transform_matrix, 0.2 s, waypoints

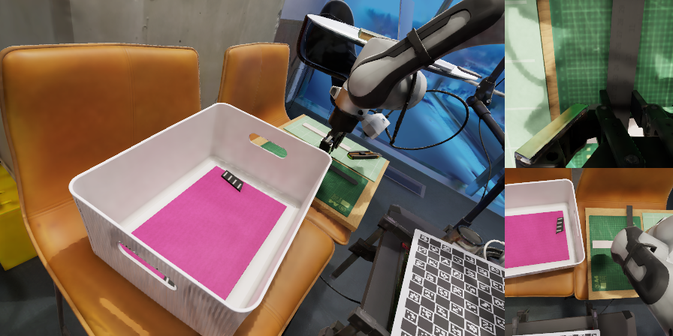R 572 -276 39, -1 3 -100, 1 100 3, 27. Camera 455 442 440, 33 -73 -60, -77 -57 27
matrix: -1.000 0.012 -0.009 0.572 0.012 1.000 0.026 -0.276 0.010 0.026 -1.000 0.039; gripper: 0.027

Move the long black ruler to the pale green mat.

matrix: -1.000 0.005 -0.010 0.563 0.005 1.000 0.025 -0.304 0.010 0.025 -1.000 0.068; gripper: 0.000
